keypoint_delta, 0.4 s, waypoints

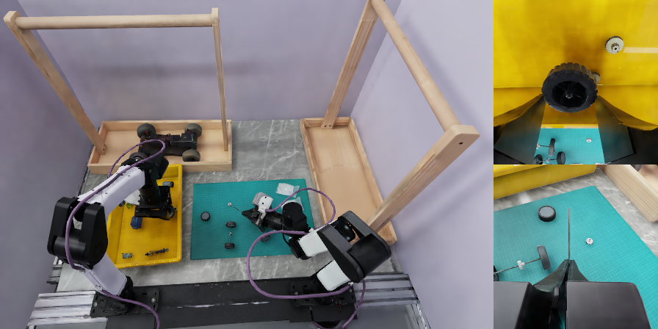R 3 887 406, -89 16 44, 42 -11 90, 1. L -276 906 427, -10 99 -3, -6 2 100, 57. Camera 972, 1 82 57, 100 -1 0

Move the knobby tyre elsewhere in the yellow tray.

R500500500502498504498499496 L481503458487496494485500514
